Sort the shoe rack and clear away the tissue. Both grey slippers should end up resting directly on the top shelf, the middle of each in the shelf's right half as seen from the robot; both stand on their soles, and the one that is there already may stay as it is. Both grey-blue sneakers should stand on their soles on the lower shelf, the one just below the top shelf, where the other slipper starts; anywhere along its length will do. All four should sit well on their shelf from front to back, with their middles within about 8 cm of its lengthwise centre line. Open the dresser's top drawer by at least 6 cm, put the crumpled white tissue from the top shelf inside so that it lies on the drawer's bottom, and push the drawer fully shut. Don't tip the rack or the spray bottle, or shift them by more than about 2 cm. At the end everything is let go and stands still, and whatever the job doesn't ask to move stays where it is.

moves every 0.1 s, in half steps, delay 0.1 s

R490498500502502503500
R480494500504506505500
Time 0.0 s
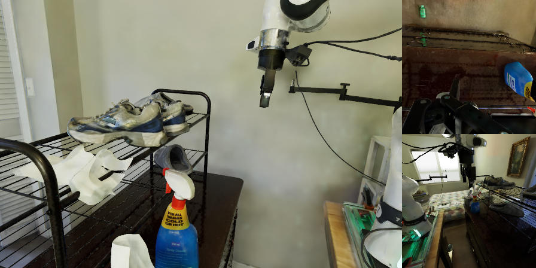C516 R551532433491598484480483404088e656450377

R450486497512514513492
R424478494517520520492
R387466489524530529484
R365458486530538537491
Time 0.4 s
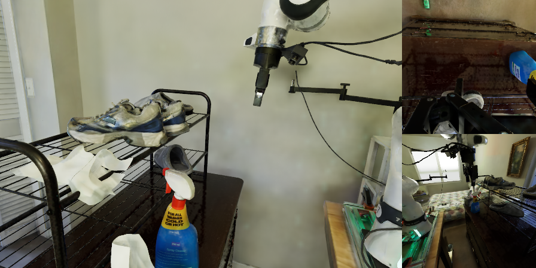C516 R544530434484598491475487404078e656450377

R344452484533544545481
R334448484537548547489
R337450492537550547481
R340454499538548544491
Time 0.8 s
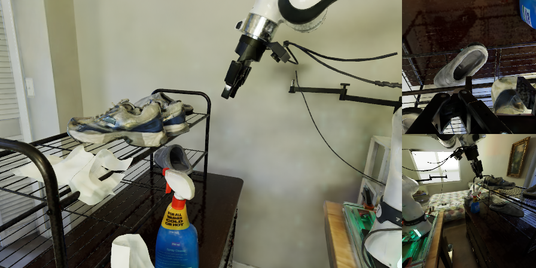C516 R520522431463592513457496410058e652449373

R362462505532542536485
R380468509527536533494
R410472512518528524493
R432474516513520518500
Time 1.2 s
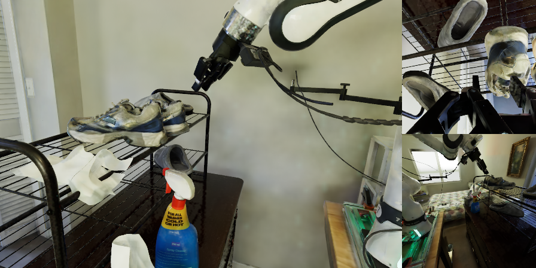C516 R501517429451579537440500420043e643448369

R456480515507512510500
R474482515505508506500
R484486512504504505500
R488488511
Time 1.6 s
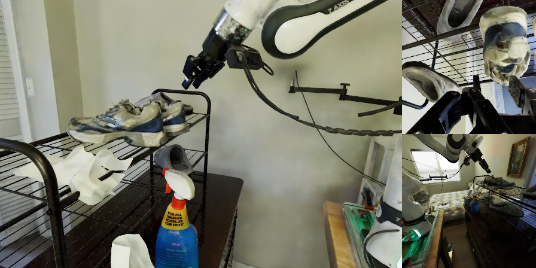C516 R495515430450576542435500424041e637448368

R489490508
R490492507
R492494506
R494496505
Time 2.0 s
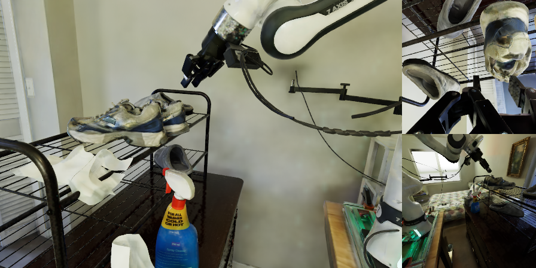C516 R494515431450575543435500424041e637448368

R495498504
hold
hold
hold
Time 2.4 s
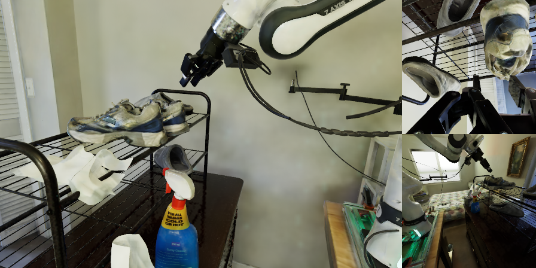C516 R493514431449574544435500424041e636448368

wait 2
R494508502
R488516504
R470538513
R454556519499498498500
R446564528
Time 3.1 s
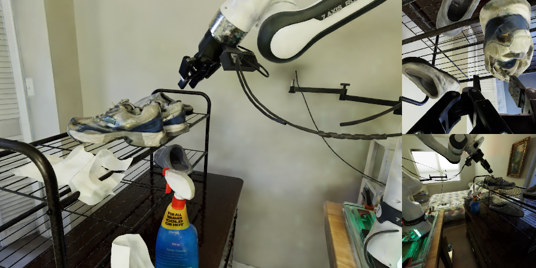C516 R492517432449574545435501424041e633447369

R444568532
R448558531
R456548528
R462538523
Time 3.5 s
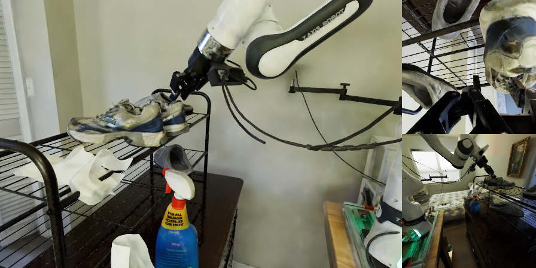C516 R485526436450574544435501424041e624447376

R469530518
R474526515
R477522512
R483514508
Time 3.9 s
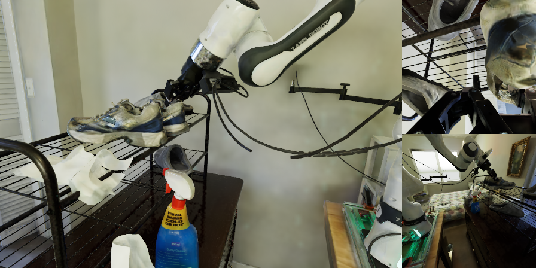C516 R481531440450575544435501424041e619448382

R490508503
R494502499
hold
hold
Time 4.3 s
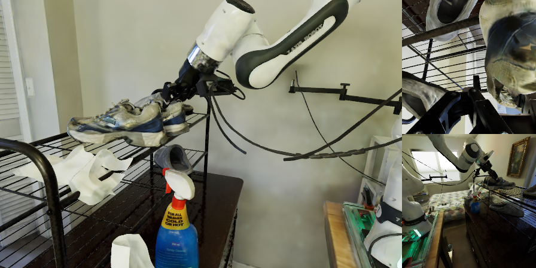C516 R480533440450575543435500424041e617448384

hold
R502500499500500500460
R502500499500500500460
R500500500500500500462
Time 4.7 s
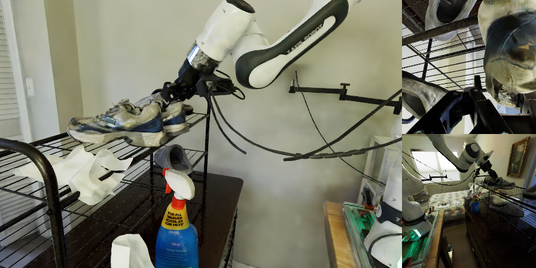C516 R479533440449575543435500424034e617448384

R500500500500500500471
R502500499500500500479
R502500499500500500480
R502492499500500500480
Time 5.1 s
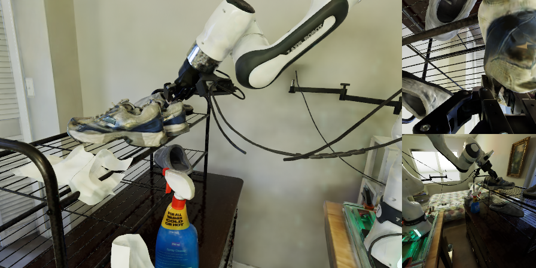C516 R479532440449575543435500424020e617448384

R502484499
R510468493
R517454490
R523448488
R528446487
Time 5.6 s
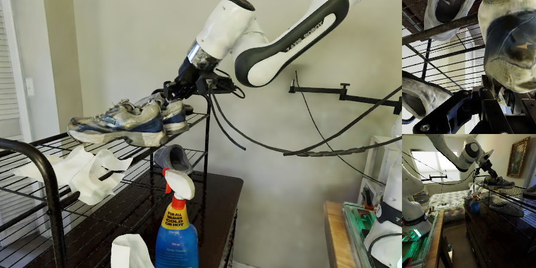C516 R479531440449575542435498424020e618448384

R528460491
R527472493
R522482496
R519488498
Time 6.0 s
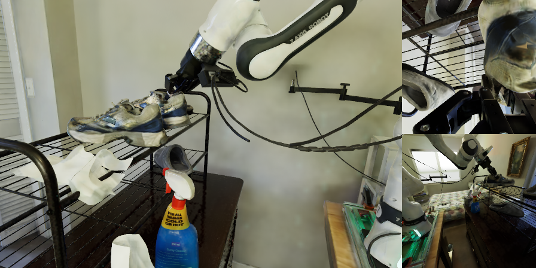C516 R480527439449574543435499424020e620447381

R517488500
R516486498
R513486498
R510488497
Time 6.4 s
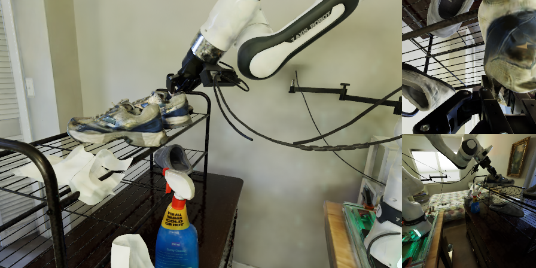C516 R482526439449575543435499424020e621447380

R508494497
hold
hold
R497504502
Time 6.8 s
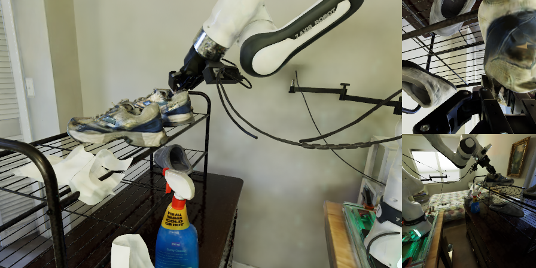C516 R483525438449574543435500424020e623447378

R497502502
R494502502
R496502501
R496502501
R496502501
R496502501
R496502501
R507500502
R518496504
R554490509498500497490
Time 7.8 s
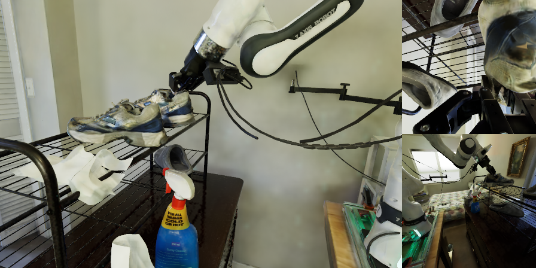C516 R484525438450575543435500424020e623447378

R588484514498502494490
R636472519497504492490
R672466520498506491490
R698460518499506488490
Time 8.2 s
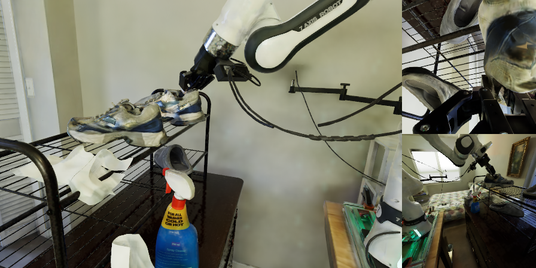C516 R493524442452578541435500424020e630447375

R710460514499508488490
R710464511497506490490
R703468508496506491490
R680486511496504491490
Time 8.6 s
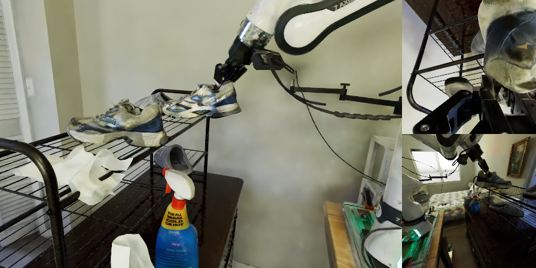C516 R521519448459582541432503427020e649450365

R655502514497502492490
R623528521497500492490
R599548529495500494490
R573580545496498491490
